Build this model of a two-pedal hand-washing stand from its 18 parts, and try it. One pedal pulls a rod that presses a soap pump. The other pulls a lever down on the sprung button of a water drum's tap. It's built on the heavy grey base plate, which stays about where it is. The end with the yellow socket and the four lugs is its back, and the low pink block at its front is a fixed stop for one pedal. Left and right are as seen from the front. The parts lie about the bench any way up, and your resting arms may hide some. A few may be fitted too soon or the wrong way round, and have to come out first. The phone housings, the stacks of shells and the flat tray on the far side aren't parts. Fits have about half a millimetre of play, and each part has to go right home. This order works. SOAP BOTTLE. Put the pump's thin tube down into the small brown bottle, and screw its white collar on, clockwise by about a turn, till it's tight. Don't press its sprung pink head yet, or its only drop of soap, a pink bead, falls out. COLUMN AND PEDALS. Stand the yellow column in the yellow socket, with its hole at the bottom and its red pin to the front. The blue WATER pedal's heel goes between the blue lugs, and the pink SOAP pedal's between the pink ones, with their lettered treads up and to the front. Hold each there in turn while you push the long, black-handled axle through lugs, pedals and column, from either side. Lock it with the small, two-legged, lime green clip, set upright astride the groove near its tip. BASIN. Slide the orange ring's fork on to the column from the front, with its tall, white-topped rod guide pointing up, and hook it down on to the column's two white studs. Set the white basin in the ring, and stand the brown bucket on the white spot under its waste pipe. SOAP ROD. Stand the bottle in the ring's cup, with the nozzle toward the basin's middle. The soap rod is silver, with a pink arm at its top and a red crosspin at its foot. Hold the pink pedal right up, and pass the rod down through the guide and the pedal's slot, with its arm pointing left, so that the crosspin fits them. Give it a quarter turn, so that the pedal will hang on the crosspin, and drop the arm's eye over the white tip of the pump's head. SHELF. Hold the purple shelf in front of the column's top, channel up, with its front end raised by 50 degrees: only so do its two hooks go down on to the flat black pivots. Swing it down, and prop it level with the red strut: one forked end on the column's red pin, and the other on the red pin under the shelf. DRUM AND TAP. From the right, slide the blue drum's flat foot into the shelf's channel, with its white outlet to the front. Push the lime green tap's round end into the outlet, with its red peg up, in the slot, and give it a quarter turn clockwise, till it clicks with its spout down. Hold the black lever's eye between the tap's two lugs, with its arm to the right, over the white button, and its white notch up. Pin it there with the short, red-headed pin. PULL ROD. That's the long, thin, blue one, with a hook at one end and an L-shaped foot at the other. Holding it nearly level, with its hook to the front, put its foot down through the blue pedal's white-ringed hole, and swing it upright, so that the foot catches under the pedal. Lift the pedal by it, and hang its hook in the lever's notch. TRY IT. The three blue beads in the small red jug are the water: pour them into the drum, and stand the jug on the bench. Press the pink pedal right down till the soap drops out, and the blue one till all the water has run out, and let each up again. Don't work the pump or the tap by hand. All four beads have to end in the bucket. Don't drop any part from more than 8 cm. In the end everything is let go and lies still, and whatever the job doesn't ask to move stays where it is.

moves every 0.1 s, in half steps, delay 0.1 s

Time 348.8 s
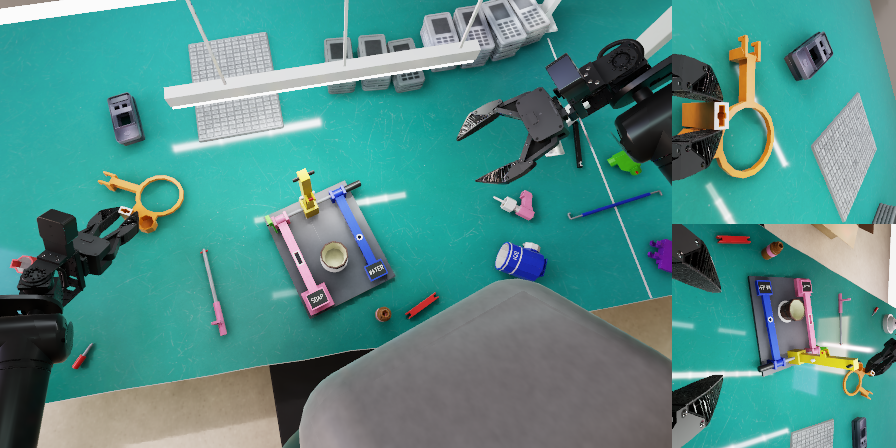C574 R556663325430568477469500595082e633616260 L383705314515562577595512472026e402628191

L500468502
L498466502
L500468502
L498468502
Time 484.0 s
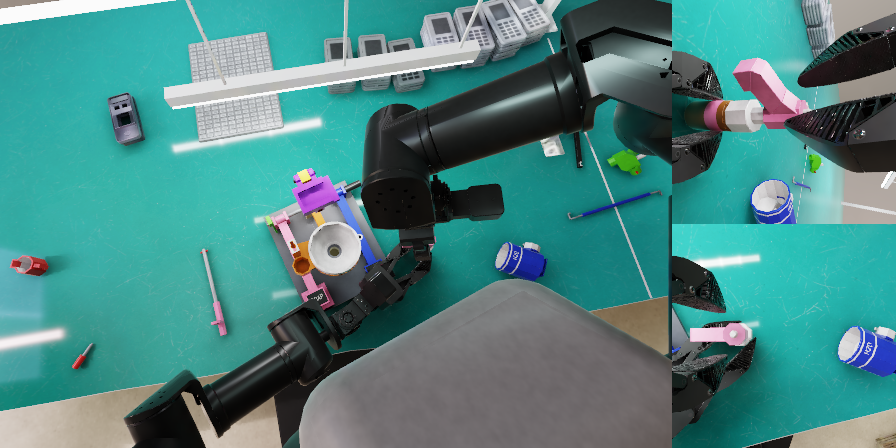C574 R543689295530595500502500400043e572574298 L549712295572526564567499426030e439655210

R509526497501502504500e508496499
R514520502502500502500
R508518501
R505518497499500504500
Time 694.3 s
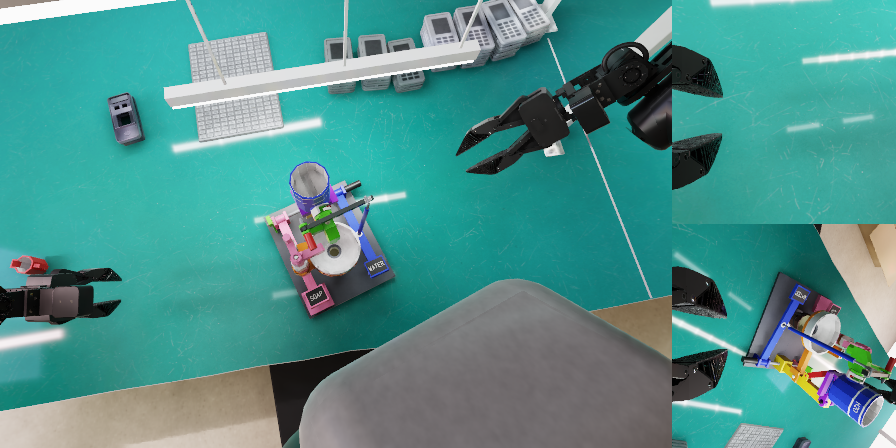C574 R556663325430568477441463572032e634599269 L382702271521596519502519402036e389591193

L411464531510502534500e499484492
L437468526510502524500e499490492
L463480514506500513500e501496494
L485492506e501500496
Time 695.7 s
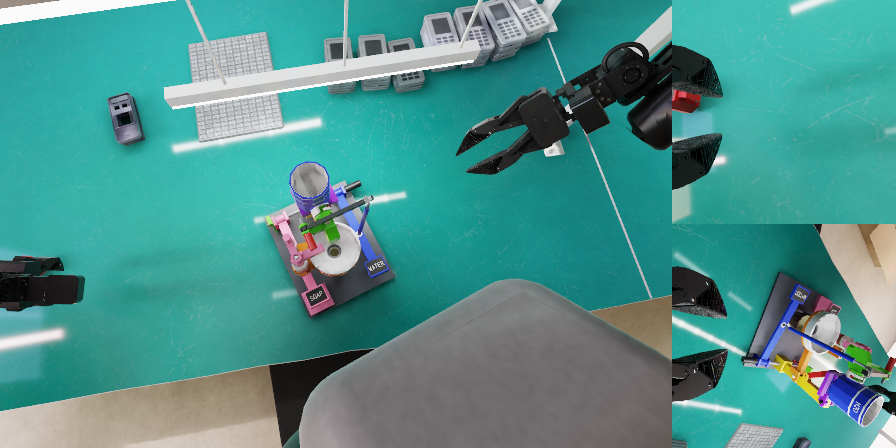C574 R556663325430568477441463572032e634599269 L350704275479597514494513401036e389595197

L408492553483500550500e512536581
L441478547492500535500e511518557
L478486523498500514500e504504523
L495496503
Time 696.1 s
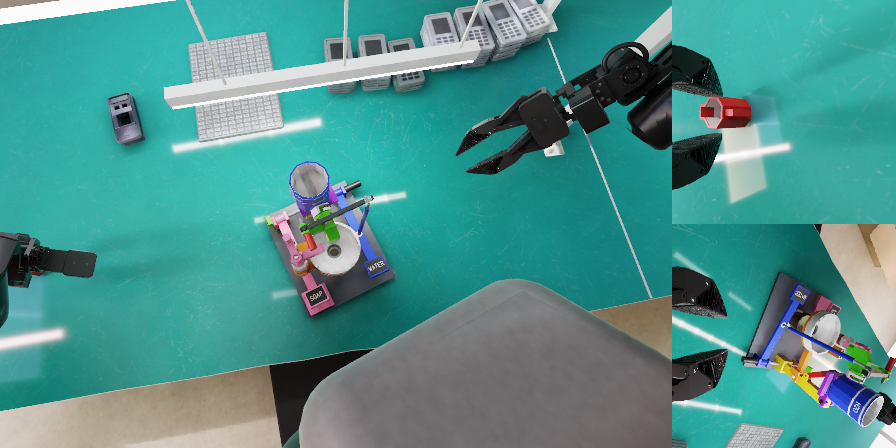C574 R556663325430568477441463572032e634599269 L335704283451587505493501400036e391602210

hold
hold
hold
L494510501500500500525
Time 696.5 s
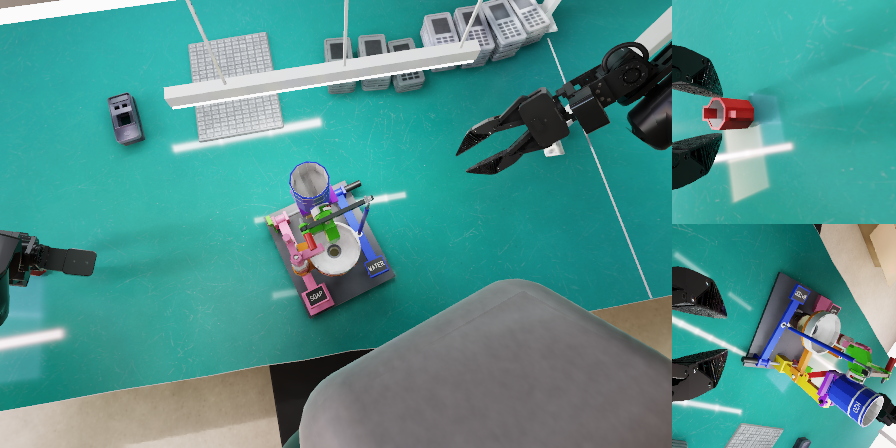C574 R556663325430568477441463572032e634599269 L334704283451587504493501400036e391602211

L489522502500500500525
L492520501500500500519
L494524499498500500507
L490526500
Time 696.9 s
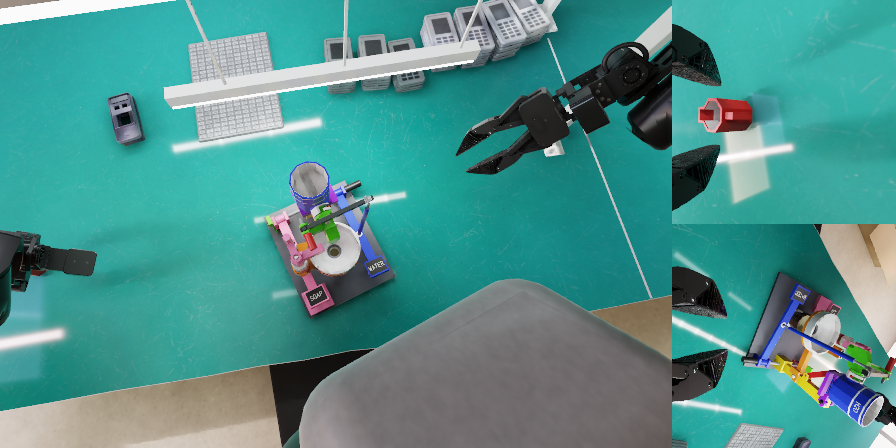C574 R556663325430568477441463572032e634599269 L332707284450587505493501400060e392604213

L494522501
L492522499
L490526498
L488528498
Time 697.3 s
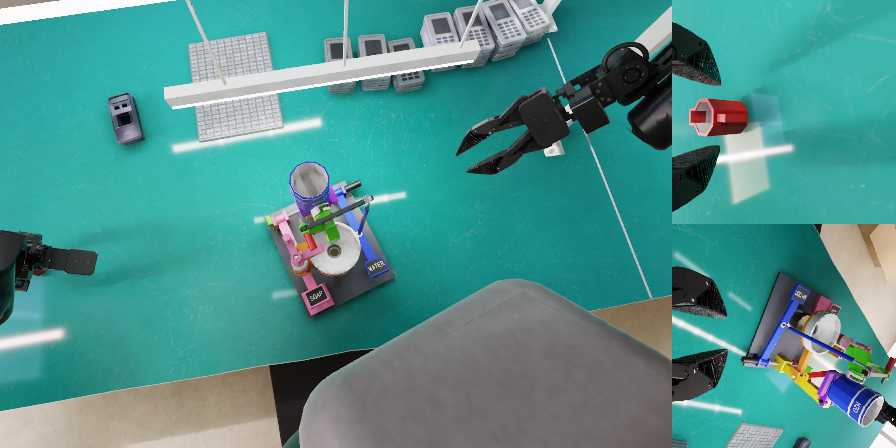C574 R556663325430568477441463572032e634599269 L330711284450587504493501400061e393606216

L488524498
L492520499
L492520497
L496514497500500500460
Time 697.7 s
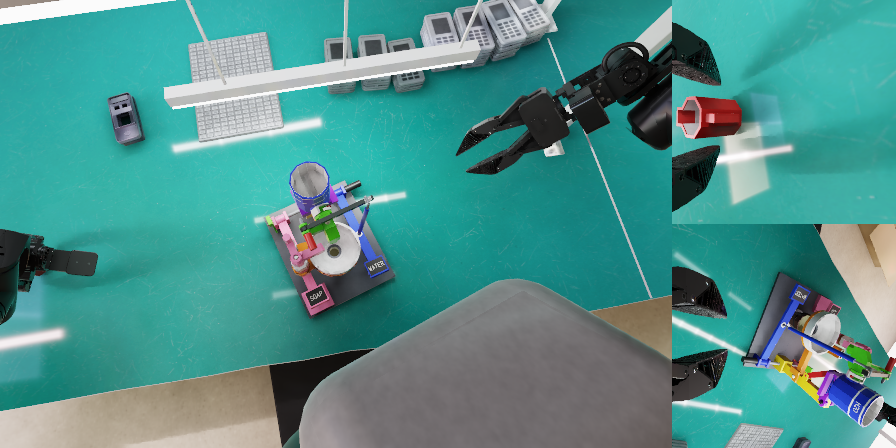C574 R556663325430568477441463572032e634599269 L328715285450587504493501400061e395609219

L501506496500500500460
L500502498500500500460
L500502498500500500463
L500502498500500500463
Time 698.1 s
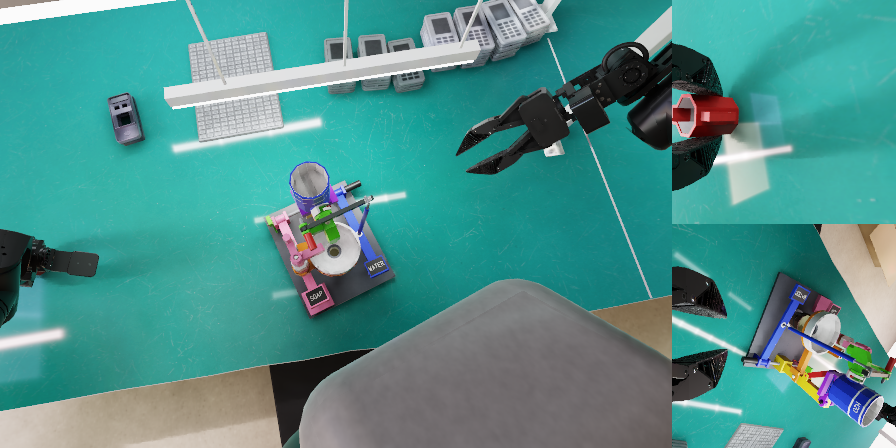C574 R556663325430568477441463572032e634599269 L328716284450587504493501400038e395610220

L500502498500500500463
L500490498
L500478498
L498470502
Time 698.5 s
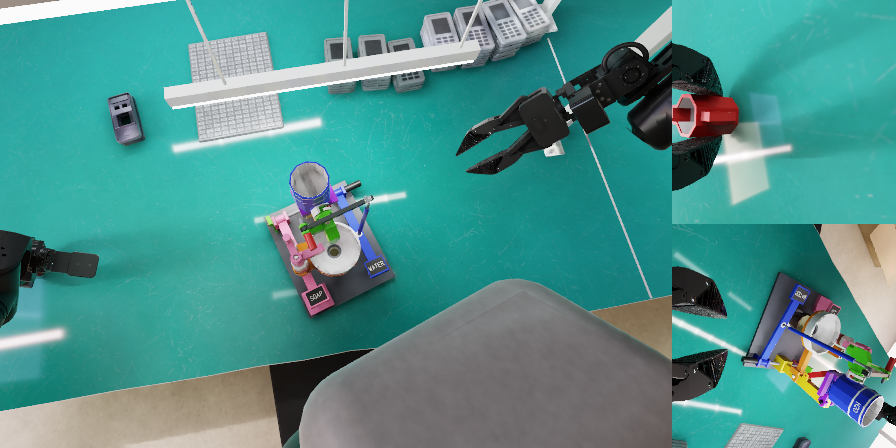C574 R556663325430568477441463572032e634599269 L328715284451587504492500400038e395609219

L497466506
L499466506
L497466506
L497478506
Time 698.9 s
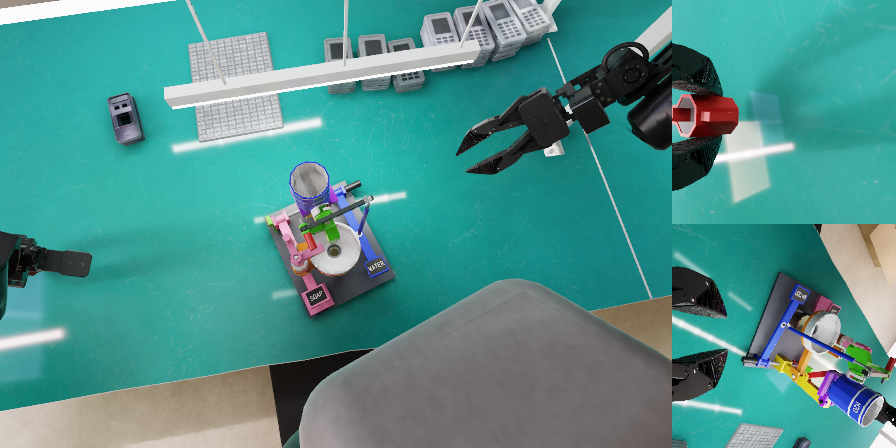C574 R556663325430568477441463572032e634599269 L328710283451587504492500400038e393606217

L497488504
L500496502
L499496504
L499496504
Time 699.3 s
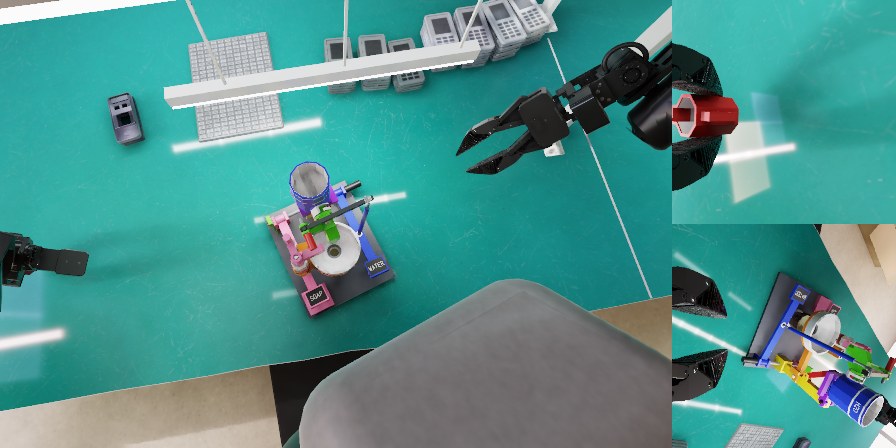C574 R556663325430568477441463572032e634599269 L328708284450587504493500400038e393605216

L499496504
L500496502
hold
hold
hold
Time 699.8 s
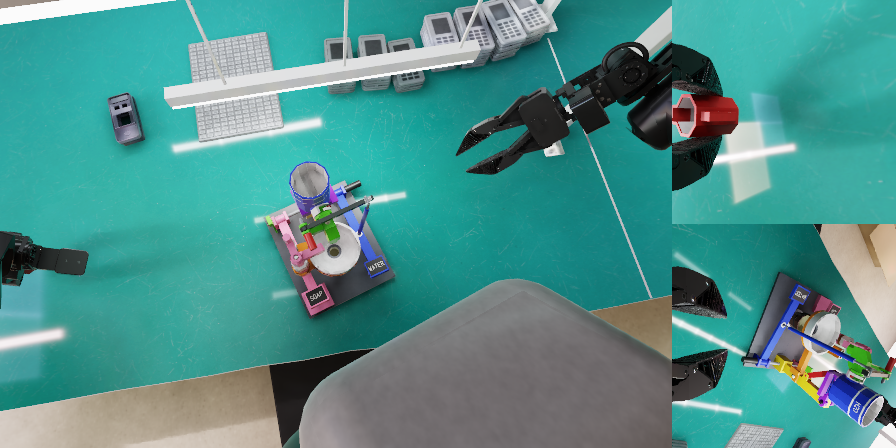C574 R556663325430568477441463572032e634599269 L328707284450587504492501400038e393605216

hold
L507498509e502500502
L531492532505500495490e501498506
L568482566510500490490e502496511
L603468595513502486490e502494514
L636452617517504483490e503492519
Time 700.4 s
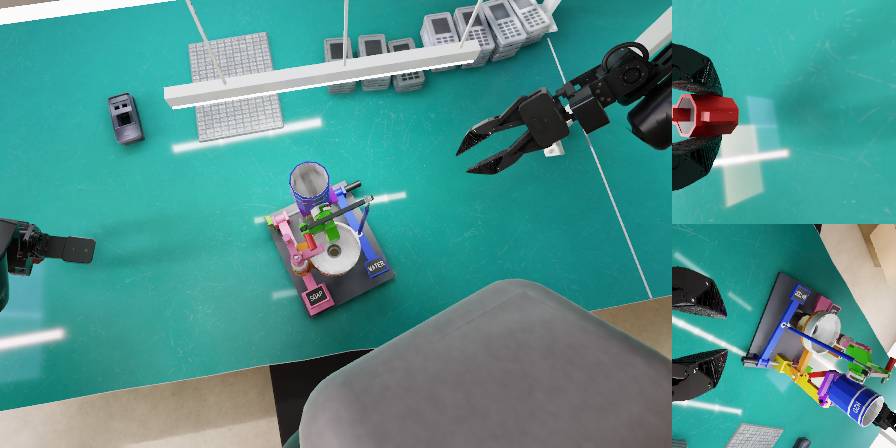C574 R556663325430568477441463572032e634599269 L336704292454588507494504400038e393604217

L667434624518504479490e503490521
L690414620517506474490e504488525
L712396612517510471490e503484527
L722382589515512470490e504482525
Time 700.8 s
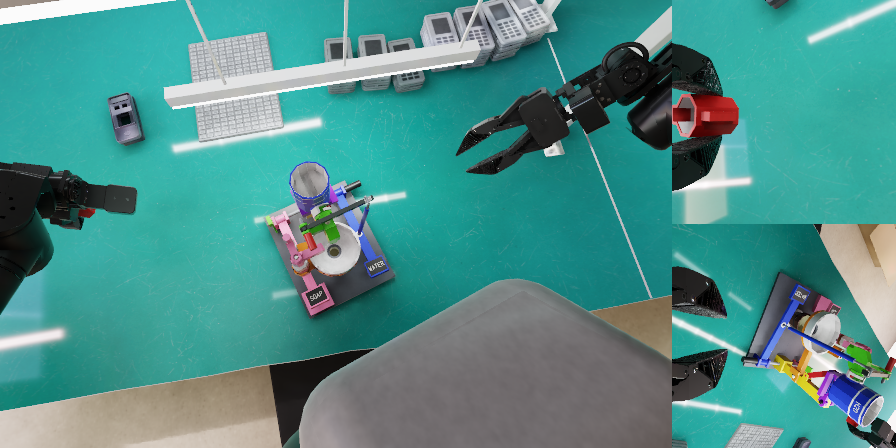C574 R556663325430568477441463572032e634599269 L370690314469593517494516401038e393602221

L727372560511514471490e505482527
L726366529507518473490e506480525
L715368499504522474490e504478523
L694376469502524478490e504478521
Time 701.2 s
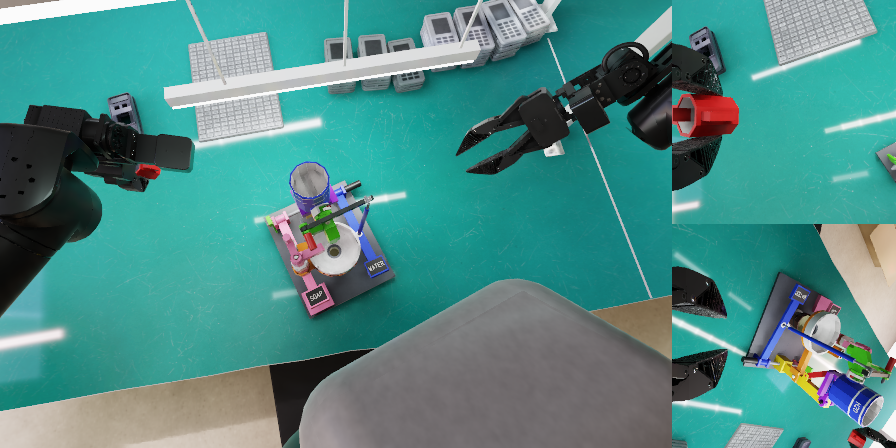C574 R556663325430568477441463572032e634599269 L415665323490597524489523403038e394598226

L672388446499524484490e505480519
L645404434498524487490e505482519
L620422429497522491490e504482515
L589442434497518495490e504484513
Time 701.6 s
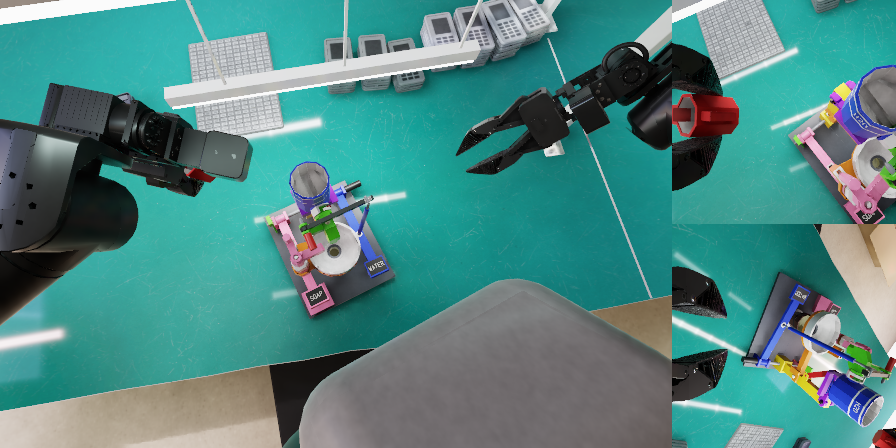C574 R556663325430568477441463572032e634599269 L447644311505597522477522405038e395594230

L564460448498514498490e502490511
L536476468498508498490e501494504
L517490487e500498502
L505498497
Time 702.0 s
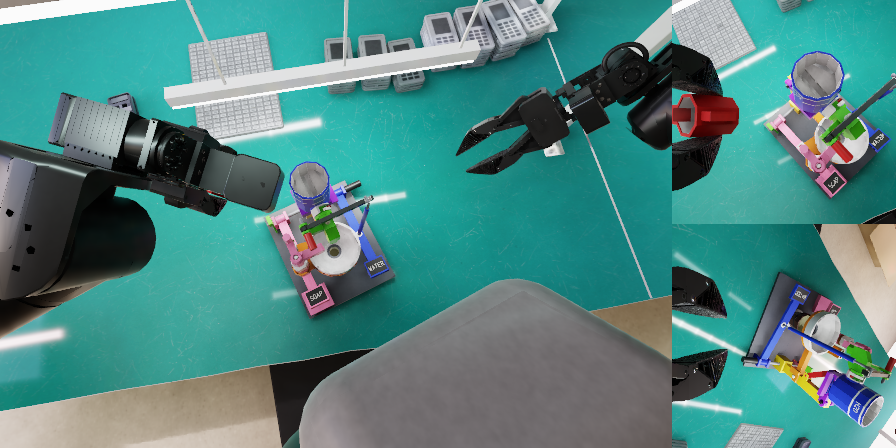C574 R556663325430568477441463572032e634599269 L458637302508598520470521407038e396592232

hold
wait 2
L521502506497498493490e508502514
L573500523492492478490e528504549
L630498537484484463490e555506591
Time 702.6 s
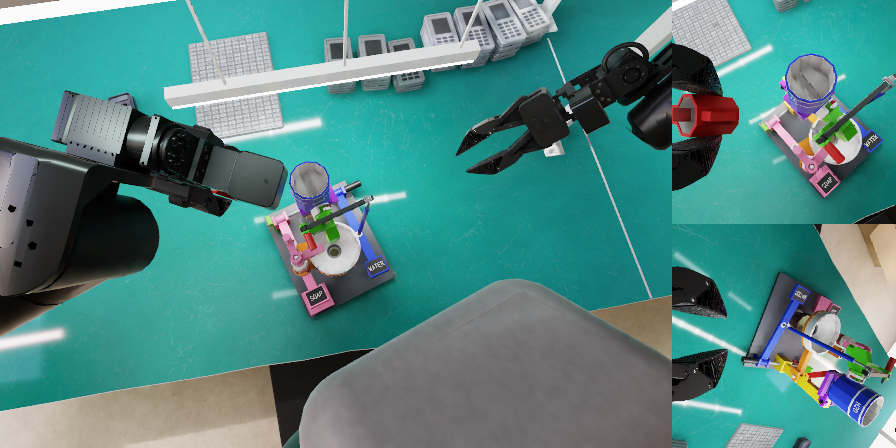C574 R556663325430568477441463572032e634599269 L462637303512598518473521406038e398592235

L667498535475480459490e580504611
L667500519469480466490e594498612
L642500502471484479490e592494591
L590502495481490491490e565494558
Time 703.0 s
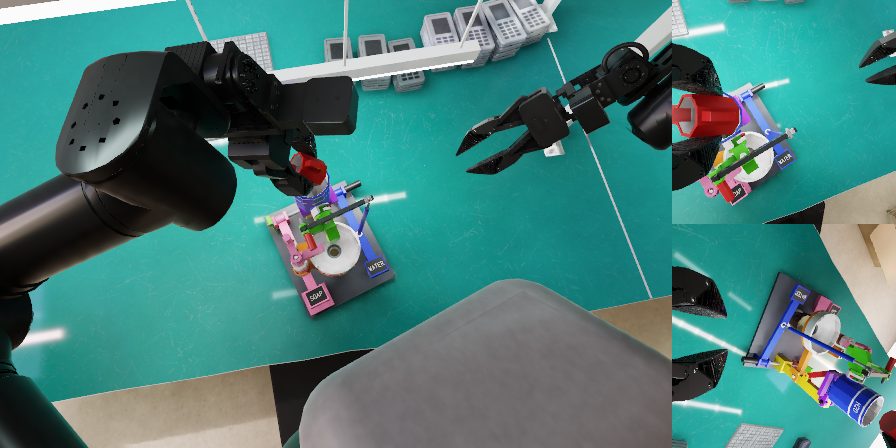C574 R556663325430568477441463572032e634599269 L493637307535593504491507401038e411593253

L539500499492496497490e530496525
L508500501
hold
hold
